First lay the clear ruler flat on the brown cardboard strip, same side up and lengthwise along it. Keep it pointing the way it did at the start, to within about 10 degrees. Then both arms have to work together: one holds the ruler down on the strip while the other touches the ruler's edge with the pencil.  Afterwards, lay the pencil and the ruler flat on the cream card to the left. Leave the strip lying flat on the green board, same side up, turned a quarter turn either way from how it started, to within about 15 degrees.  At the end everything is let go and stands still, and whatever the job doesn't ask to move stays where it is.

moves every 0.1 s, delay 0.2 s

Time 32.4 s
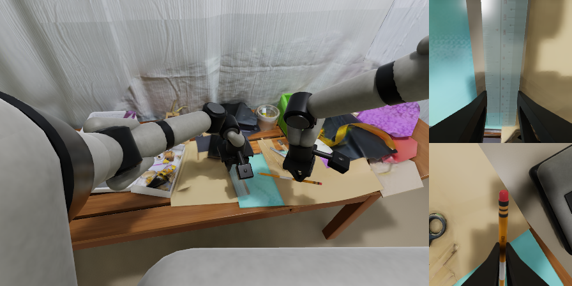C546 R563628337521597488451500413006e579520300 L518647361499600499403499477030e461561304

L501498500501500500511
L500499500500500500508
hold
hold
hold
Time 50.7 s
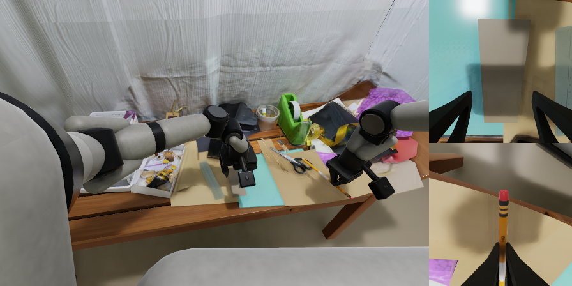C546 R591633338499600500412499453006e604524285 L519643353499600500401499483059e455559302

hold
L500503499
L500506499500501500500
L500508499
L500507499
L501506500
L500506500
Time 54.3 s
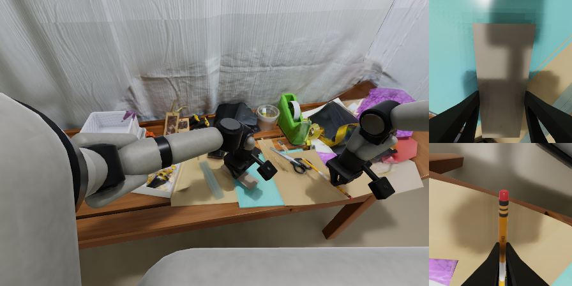C546 R591633338499600500412499453006e604524285 L523643354498600500433499426044e455565299

L514496497500482499490e513499504
L514494499500482499490
L514492502501482498490
L514495500501482498490
L513496500500482499490
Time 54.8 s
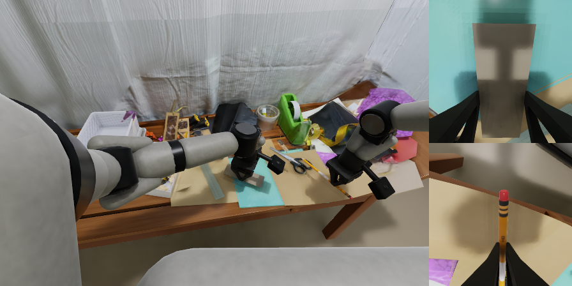C546 R591633338499600500412499453006e604524285 L526643353498600499461499408044e460567300

L513495500500482499490
L513493502501482498490
L513494501501482498490
L512496501501482499490e520499503
L513496501501482499490e521499503
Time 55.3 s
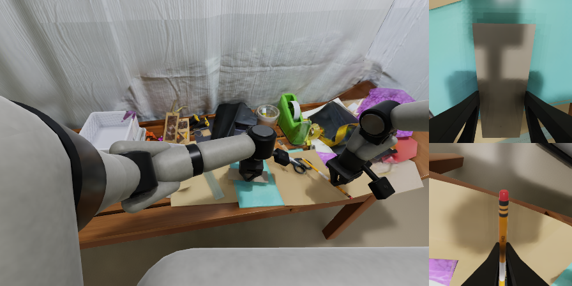C546 R591633338499600500412499453006e604524285 L529643352499600499494499400044e468570300

L513499500500485498490
L513500501501489498490
L509504499500491499490
L507503500500495499490
L507501502
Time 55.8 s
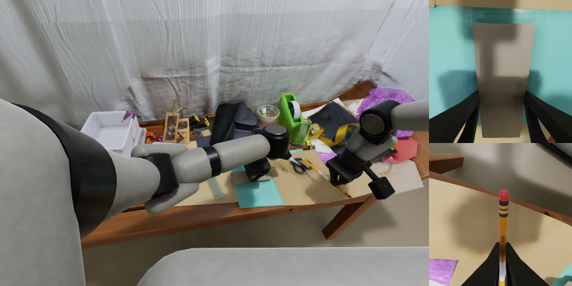C546 R591633338499600500412499453006e604524285 L532645352499600498520499402044e475572300

L506502502
L505501502
L505498502
L504497501
L504497501
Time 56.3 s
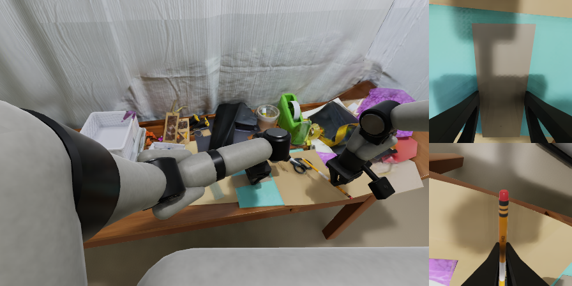C546 R591633338499600500412499453006e604524285 L533648352499600498524499403044e478574299

L504497501
L504497501
L504497501
L503497500
L502497501
L501498501
L501498501
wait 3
L500499500500500500514
L500499500500500500513
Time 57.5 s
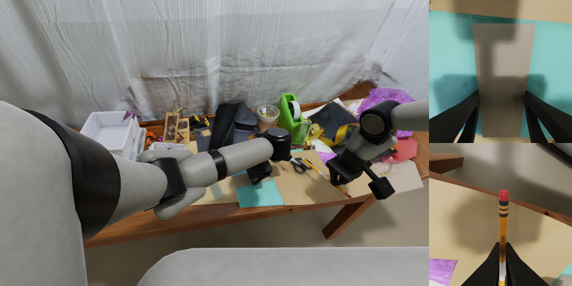C546 R591633338499600500412500453006e604524285 L534647352500600499523499403044e478574299

L499499500500500500509
hold
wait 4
L498487500
L496474499500501500500
L485468498500505500500
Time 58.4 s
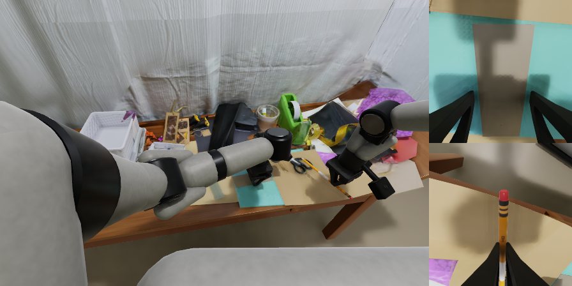C546 R591633338499600500412499453006e604524285 L534647353500600499523499403055e477574300

L477471495500508501500
L469477494499508502500
L466482493499509501500
L464485492499510501500
L462489490499509502500
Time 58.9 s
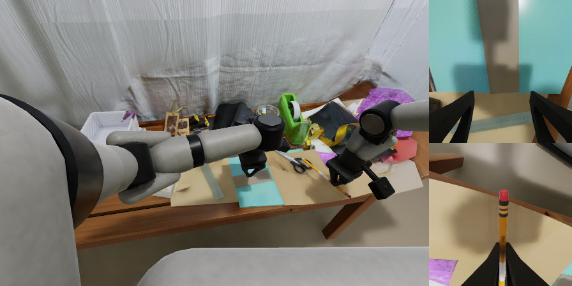C546 R591633338499600500412500453006e603524285 L527632351501600501512501401055e464566302

R485500501 L462493489499509502500e462479491
R470500501501502500495 L463495489499509501500e463478489
R461500501501503501495e499504504 L461495492500509501500
R472499503e500504503 L474497495499505501500
R476500501500501501495 L474498494499505501500
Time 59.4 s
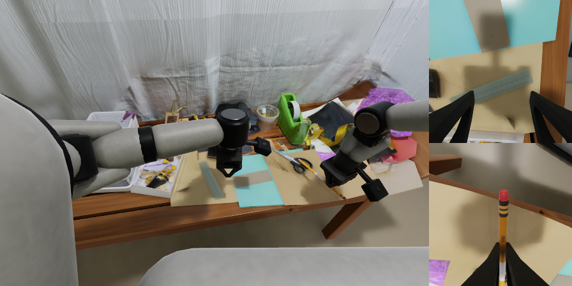C546 R585634337500600501411501455006e603525285 L511627347501600500494500400055e446557297

R471503497500502500495 L472496491499508500500
R463501499501502500495 L462494492500508501500
R471500502 L472497495500504501500
R473499504501501501495 L474497494499505501500
R468500504502503501495 L472494492499509500500
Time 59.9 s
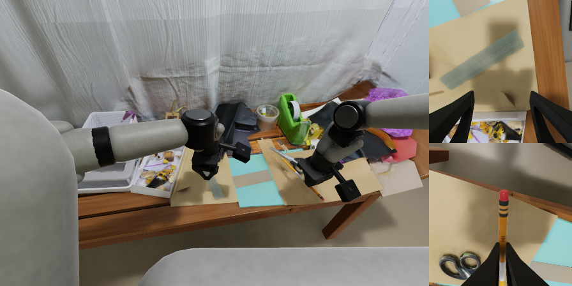C546 R570634337500600502409501457006e601526288 L496625343500600500482500402055e433551290

R462500504502503502495 L463494491500509500500
R470500502 L473496495500504501500
R472499503501502501495 L474497494499504501500
R467500504502503501495 L473495491499508500500
R461500504502503501495 L462494490500508500500
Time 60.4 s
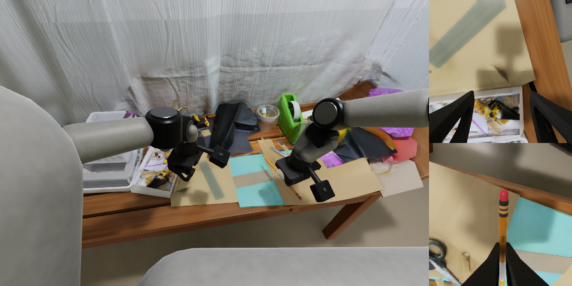C546 R556634338499600504408500460006e598528292 L484623340500600500469500405055e423544281

R471499502 L473497493500504501500
R472499502501501501495 L475497493499504501500
R467500504502503501495 L473495492499508500500
R461500503502503501495 L463494491500508500500
R471500502 L474495494500504501500
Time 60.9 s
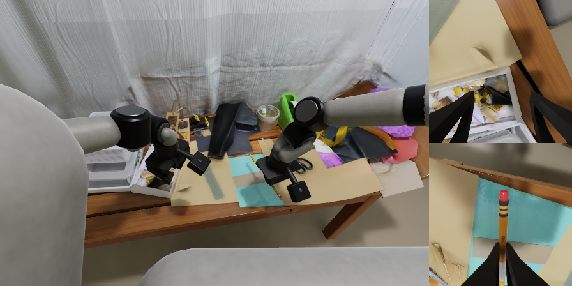C546 R543634339499600506406501465006e593530296 L472621336500600499456499410055e418536273

R473500502501502501495 L474495494499504501500
R467500503501503501495 L472494493499508500500
R463500504502503501495 L462493492500508500500
R471499502 L472495495500504501500
R473499502501502501495 L474495494500504501500
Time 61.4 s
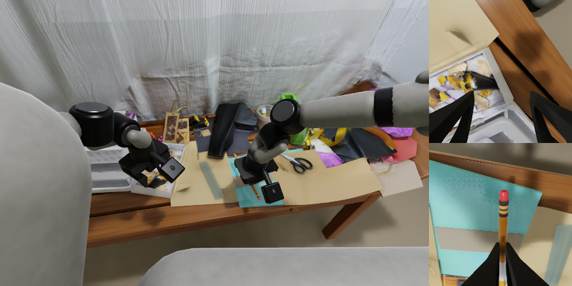C546 R527635340499600507405501468006e587534300 L459619332500600499444499417055e414528264

R469500503501504501495 L472494493500508500500
R463500504502504501495e483515508 L461493492500508501500
R472500501 L472495496500504501500
R472501500500502501495 L488497499
R468501502501504500495 L498498500
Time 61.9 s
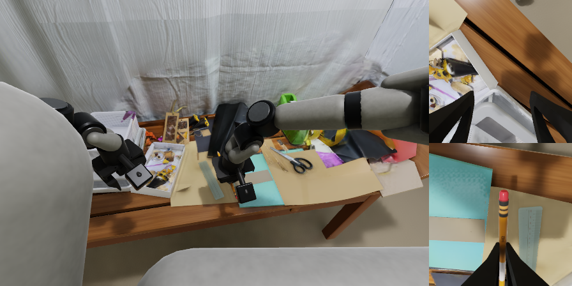C546 R512634340498599510404501471006e580538304 L445617328500600498435499424055e413521258

R462500504501504501495 L500499500
R470498500
R474503505501502501495
R474508511501504500495
R471510512501504500495
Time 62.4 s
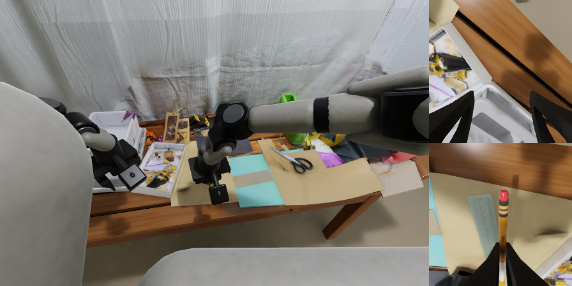C546 R498635341497599511404500474006e570543306 L443617328500600498434499425055e413521257

R475504505
R486508506
R495512510
R500514510
R496511505
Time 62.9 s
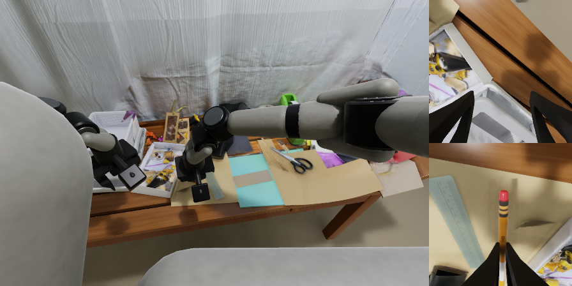C546 R488639345498599513403501477006e561548308 L443616328500600498434499425055e413521257

R492507503
R493505502
R497506501
R498506501
R498507499
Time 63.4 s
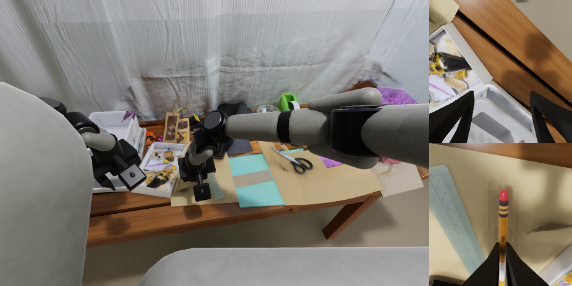C546 R489645349499599513402502478006e557552307 L443616328500600498434499425055e413521257

R497506499
R497503499
R497500499
R498500500
R498500500
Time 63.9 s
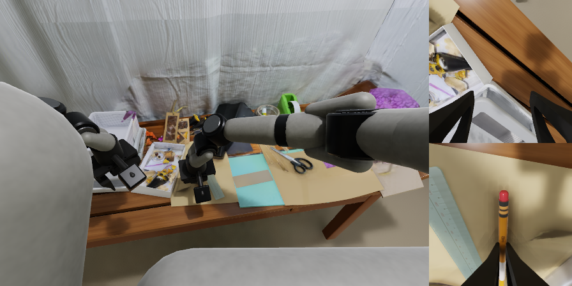C546 R489647349499599513402502478006e556553307 L443616328500600498434499425055e413521257

R498500499
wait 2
R499500499500500501514
R499499500500500501513
R500499500500500500511
hold
R501498501
R501499501
